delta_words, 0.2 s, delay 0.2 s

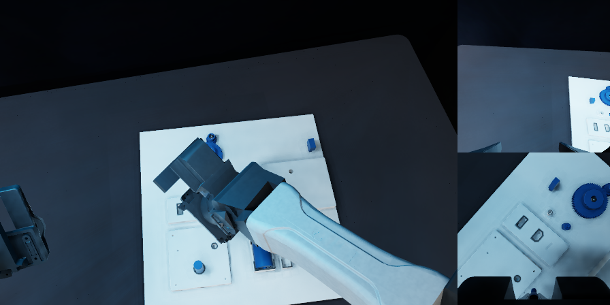R -5 686 175, -25 94 23, 66 -1 75, 9. L -287 525 124, -17 64 75, 97 -1 23, 73. Camera 769, 0 91 42, 100 0 0

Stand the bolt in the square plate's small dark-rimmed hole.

R left 19 down 10 near 20 tipnear 1 ccw 2 tipright 1 close 9 L right 0 tipaway 0
